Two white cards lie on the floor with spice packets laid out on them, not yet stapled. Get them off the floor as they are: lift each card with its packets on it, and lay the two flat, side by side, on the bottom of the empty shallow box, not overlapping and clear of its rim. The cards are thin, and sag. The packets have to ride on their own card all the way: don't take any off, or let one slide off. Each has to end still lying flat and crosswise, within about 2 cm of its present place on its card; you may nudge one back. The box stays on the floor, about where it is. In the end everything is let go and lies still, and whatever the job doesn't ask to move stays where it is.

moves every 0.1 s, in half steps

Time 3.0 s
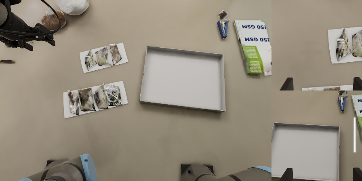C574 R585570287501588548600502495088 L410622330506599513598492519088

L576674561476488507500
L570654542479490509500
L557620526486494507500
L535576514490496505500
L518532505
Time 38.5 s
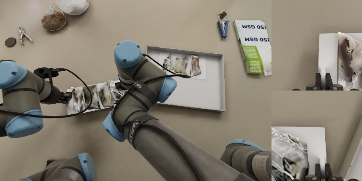C574 R493660297500600500598500519009 L416659281500600499598500519009

R526476498500502500492 L522474507500502500491
R526476500 L522474507
R524480499 L520478507
R516488501 L512486505
R508496498 L506492502
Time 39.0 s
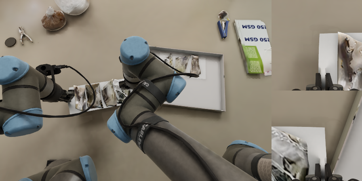C574 R497656297500600500598500518009 L420656282500600499598500518009

L500496502
L500496502
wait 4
R514500501500502500492 L512498505502504500491
R526498500 L524496505
R534498500500504500492 L532496508
R534496498 L532496508500502500491
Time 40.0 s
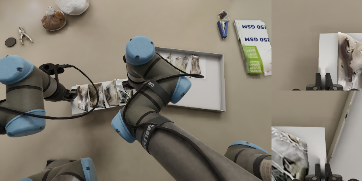C574 R501656297500600500599500517009 L424655283500600500599500517009

R534498498500504500492 L532498508
R534498498 L532498508500504500491
R534500500500504500492 L532498506
R534498500 L532498508500504500491
R534498500500504500492 L532498508
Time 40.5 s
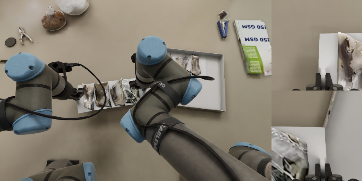C574 R508655296500600500599500514009 L431655285500600500599500514009

R534498498 L532500508500504500491
R536500498500504500492 L532500508
R536500498 L534500508
R536500500500504500492 L532498508500502500491
R534500500 L532498508
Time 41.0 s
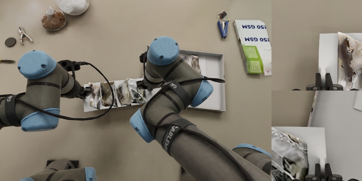C574 R516655296500600500599500512009 L438655286500600500599500512009

R534500498500504500492 L532500508500504500491
R534500498 L532500506
R536500498 L532500508500504500491
R536500500502502500492 L532498508
R536500498500504500492 L534500508500504500491
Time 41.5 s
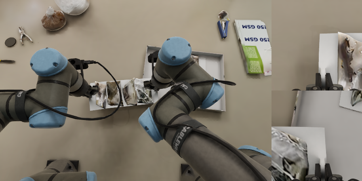C574 R523655296500600500599501510009 L445655288500600500600500510009

R536500498 L532500508
R536500498500504500492 L532500508500504500491
R534500498 L532500508
R534500498 L532498508500504500491
R534500500500502498492 L532500506
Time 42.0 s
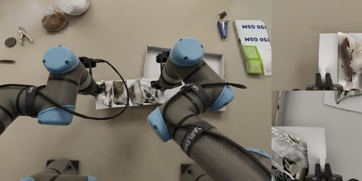C574 R531655295499600500600501508009 L452655289500600500600500507009

R536500498 L532498506500504500491
R536500498500504500492 L534500506
R536500498 L534500508500504500491
R536500498500504500492 L534500508
R536500498 L532500508500504500491
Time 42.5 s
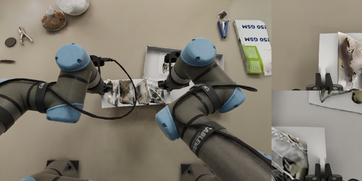C574 R537655295499600500600501506009 L459655291500600500600500505009

R534500498500504500492 L532500506
R534500498 L532500506
R534500498500504500492 L532500508500502502491
R536500498 L532500508
R534500498500504500492 L532500506500504500491
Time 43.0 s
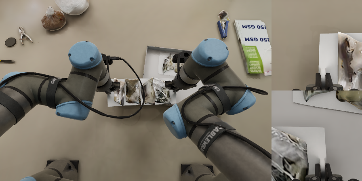C574 R546655295500600500600500503009 L467655292500600500600500503009

R536500498 L532500506
R536500498500504500492 L532500506500504500491
R536500498 L534500508
R534500498500504498492 L532500506500504502491
R534500498 L532500506
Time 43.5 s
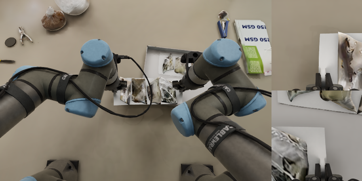C574 R553655295500600500600500501009 L474655294500600500600500501009

R534500498 L530500506500504500491
R534500498500502500492 L532500506
R534500498500504500492 L532500506
R536500498 L532500506500502500491
R534500498500504500492 L532500506500504500491
